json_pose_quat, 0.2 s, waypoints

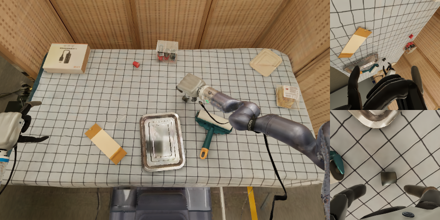R 517 -91 70, 0 0 -100, 64 77 0, 55, tips -4 89 125, -15 133 142, -25 79 102, -36 78 79, -53 79 71. L 319 424 199, 47 -66 -58, 86 19 48, 101, tips 44 65 135, 55 155 135, 54 77 86, 61 79 67, 72 81 52. Camera 153 11 732, 40 0 -92, 4 -100 2
{"right": {"position": [0.517, -0.091, 0.070], "rotation": [0.001, 0.341, 0.940, 0.000], "gripper": 0.055, "thumb": [-0.004, 0.089, 0.125], "index": [-0.015, 0.133, 0.142], "middle": [-0.025, 0.079, 0.102], "ring": [-0.036, 0.078, 0.079], "little": [-0.053, 0.079, 0.071]}, "left": {"position": [0.319, 0.424, 0.199], "rotation": [0.453, 0.633, 0.624, -0.073], "gripper": 0.101, "thumb": [0.044, 0.065, 0.135], "index": [0.055, 0.155, 0.135], "middle": [0.054, 0.077, 0.086], "ring": [0.061, 0.079, 0.067], "little": [0.072, 0.081, 0.052]}}

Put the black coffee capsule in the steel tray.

{"right": {"position": [0.526, -0.093, 0.048], "rotation": [0.006, 0.342, 0.940, -0.001], "gripper": 0.062, "thumb": [-0.004, 0.090, 0.124], "index": [-0.015, 0.131, 0.142]}}
